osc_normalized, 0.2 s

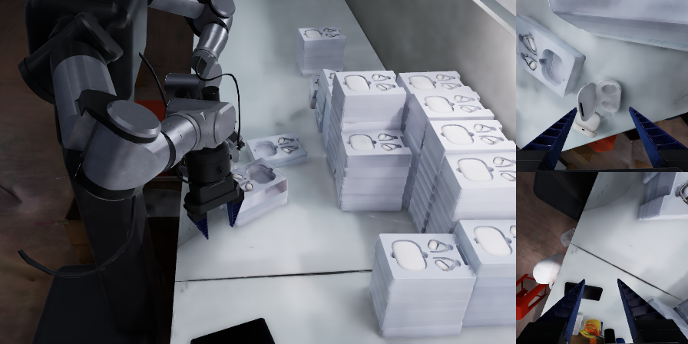R 231 -269 152, 1 1 -100, 86 51 1, 63. L 236 140 61, 25 23 -94, -69 -65 -33, 101. Camera 266 -1056 935, 5 78 -62, 100 -7 0

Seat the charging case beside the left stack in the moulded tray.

[0.000, 0.000, 0.000, 0.000, 0.000, 0.000, -0.22, 0.011, 0.008, -0.025, 0.000, 0.000, 0.000, -0.98]
